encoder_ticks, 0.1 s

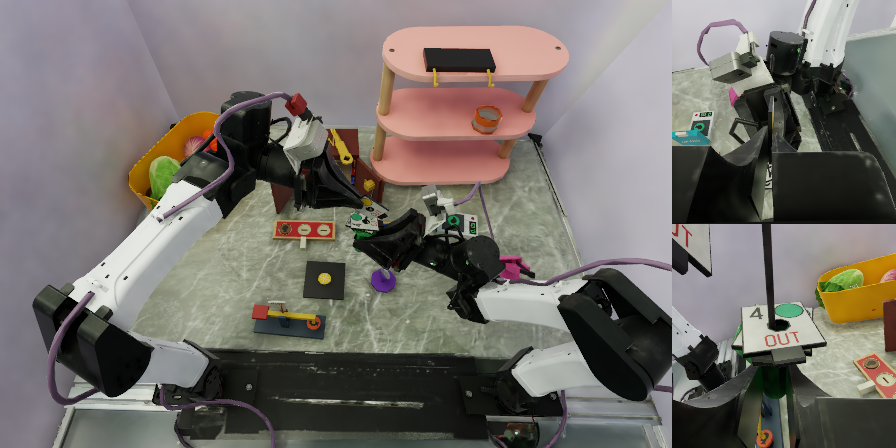R joints 36 82 23 80 -35 31, 221 1 246, 27 92 28, 93 -17 -31, 18. L joints -28 79 79 -20 75 21, 218 17 370, -21 -97 -8, -97 22 -6, 3. Camera -144 44 846, 55 1 -83, 2 -100 1
2454,2986,2309,2956,1645,2406,18,1734,2941,2951,1819,2897,2292,3

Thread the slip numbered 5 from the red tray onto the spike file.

2454,2986,2309,2956,1645,2406,0,1737,2952,2970,1794,2892,2310,0
